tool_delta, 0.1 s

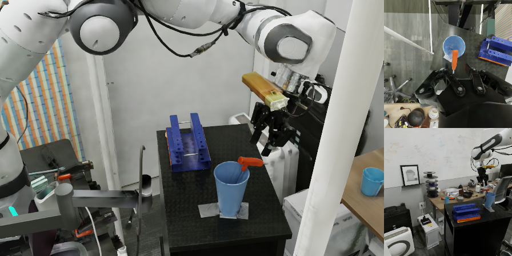R 166 690 874, -37 91 -19, -42 2 91, 53. Camera 884, 0 59 81, 100 1 0

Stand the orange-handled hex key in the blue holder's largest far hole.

R499500503498502500501
